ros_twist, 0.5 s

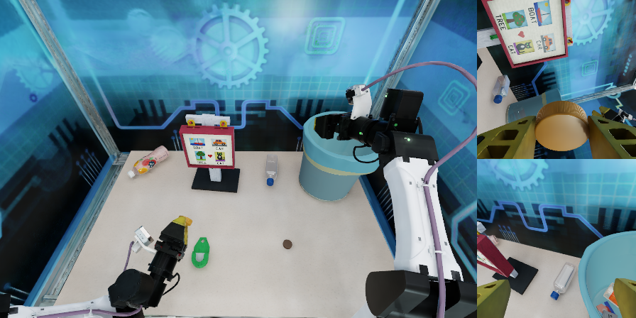R 477 -298 426, 84 41 -35, 39 -91 -13, 77. L 257 101 244, 94 -29 15, -19 -11 98, 38. Camera -42 -63 807, 69 3 -72, 2 -100 -1

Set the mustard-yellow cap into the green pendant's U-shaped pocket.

right_twist: {linear: {x: -0.084, y: 0.105, z: -0.008}, angular: {x: 0.29, y: 0.35, z: 0.13}}
right_gripper: {position: 0.073}
left_twist: {linear: {x: -0.017, y: -0.013, z: 0.056}, angular: {x: 0.22, y: -0.32, z: -0.24}}
left_gripper: {position: 0.000}
